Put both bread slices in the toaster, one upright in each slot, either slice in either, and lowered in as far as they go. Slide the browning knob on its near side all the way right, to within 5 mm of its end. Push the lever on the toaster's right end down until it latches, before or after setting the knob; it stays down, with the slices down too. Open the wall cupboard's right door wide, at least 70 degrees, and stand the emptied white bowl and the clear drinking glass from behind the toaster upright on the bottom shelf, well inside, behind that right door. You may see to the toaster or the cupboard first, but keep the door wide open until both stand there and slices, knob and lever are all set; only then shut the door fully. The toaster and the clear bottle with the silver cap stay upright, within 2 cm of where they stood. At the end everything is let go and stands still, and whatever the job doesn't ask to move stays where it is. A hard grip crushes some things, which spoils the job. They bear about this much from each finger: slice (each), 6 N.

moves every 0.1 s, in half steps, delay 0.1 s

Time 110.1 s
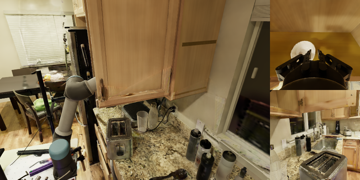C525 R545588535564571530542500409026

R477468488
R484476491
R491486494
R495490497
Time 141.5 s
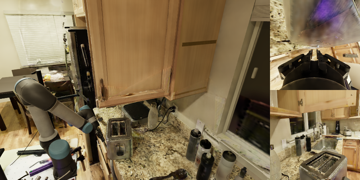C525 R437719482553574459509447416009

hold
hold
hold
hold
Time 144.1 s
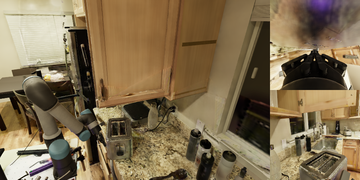C525 R442721471553574459510447416001

R484484503
R477478508
R472472512
R470468514
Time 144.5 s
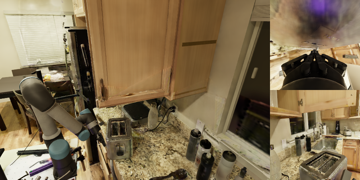C525 R441720471553575459510447416001

R470468514
R478476512
R485482509
R493490505
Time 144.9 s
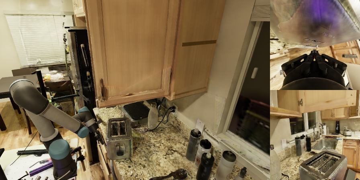C525 R437717473553575459510447416001

R498494502
R500496502
R502496502
hold
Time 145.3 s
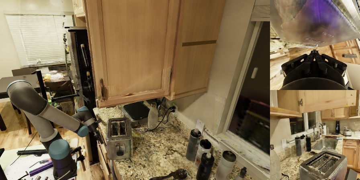C525 R436716473553575459510447416001

hold
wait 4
R501498504500500502499
R501488516506494511499
R501470536514486520499
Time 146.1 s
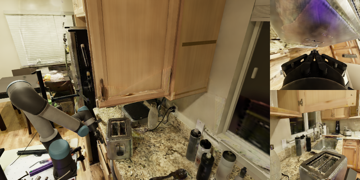C525 R436715474553575459509447416001

R497442558522474530499
R490410575532462539499
R478374588541448541499
R461342593548438540499
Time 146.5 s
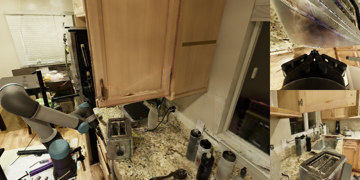C525 R436710480547583470523456413001

R442316591551432533499
R424302582553428522499
R412306570550432515499
R411326556544440506499
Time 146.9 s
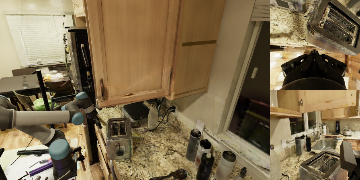C525 R431690490538593500550479416001

R424364539533454502499
R446410525522468500499
R466448515514482499499
R483474507508490498499
